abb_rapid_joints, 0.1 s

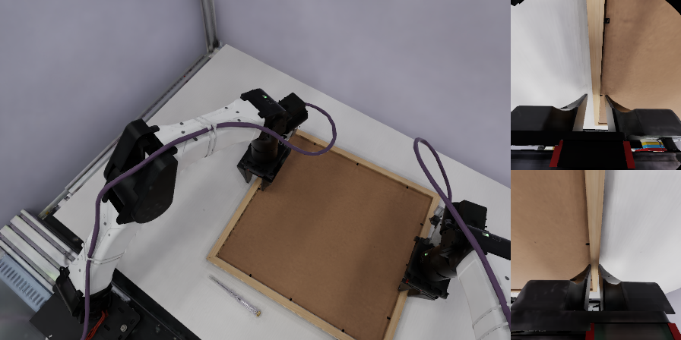R joints 11 127 101 -60 1 7, 398 -221 25, 5 0 -100, 7 -100 1, 15. L joints -16 135 116 -67 -1 -20, 422 182 30, 5 1 -100, 8 -100 -1, 39. Camera 137 -6 756, 37 26 -89, 57 -82 0
T_ROB_R: MoveAbsJ [10.9,127.4,101.2,-60.4,1.0,7.4], vmax, fine, tool0;
T_ROB_R: g_MoveTo 15.3;
T_ROB_L: MoveAbsJ [-15.7,135.2,115.6,-67.3,-1.5,-20.1], vmax, fine, tool0;
T_ROB_L: g_MoveTo 39.2;

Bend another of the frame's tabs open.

T_ROB_R: MoveAbsJ [10.9,129.6,99.2,-58.9,1.3,7.9], vmax, fine, tool0;
T_ROB_R: g_MoveTo 0.0;
T_ROB_L: MoveAbsJ [-15.9,135.8,114.9,-66.2,-1.3,-20.8], vmax, fine, tool0;
T_ROB_L: g_MoveTo 40.0;
